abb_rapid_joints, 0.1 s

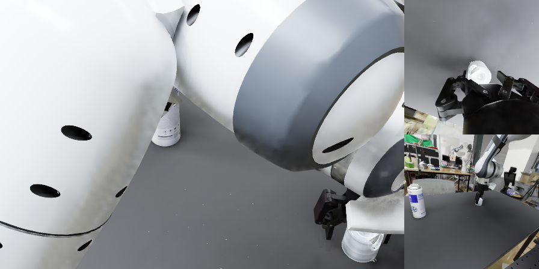R joints -14 40 9 -113 -9 151 -41, 598 -56 22, 0 1 -100, -64 77 1, 88. Camera 50 -232 750, 52 51 -69, 70 -72 0
MoveAbsJ [-14.4,39.7,8.6,-113.0,-8.8,151.0,-40.8], vmax, fine, tool0;
g_MoveTo 88.0;

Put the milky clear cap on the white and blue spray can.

MoveAbsJ [-14.5,40.5,8.4,-112.2,-8.9,151.4,-40.9], vmax, fine, tool0;
g_MoveTo 87.8;
